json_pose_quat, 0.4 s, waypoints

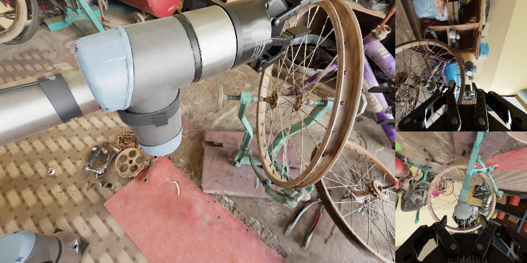R 599 -311 407, -27 96 0, -93 -26 -27, 87. L 500 -55 622, 76 -65 -3, 1 -3 100, 45. Camera 152 4 751, 54 19 -82, 33 -94 -1
{"right": {"position": [0.599, -0.311, 0.407], "rotation": [0.500, -0.615, 0.349, 0.500], "gripper": 0.087}, "left": {"position": [0.500, -0.055, 0.622], "rotation": [0.632, 0.654, 0.294, 0.295], "gripper": 0.045}}

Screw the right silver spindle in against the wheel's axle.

{"right": {"position": [0.602, -0.321, 0.406], "rotation": [0.487, -0.605, 0.365, 0.513]}, "left": {"position": [0.479, -0.029, 0.629], "rotation": [0.631, 0.655, 0.292, 0.296]}}
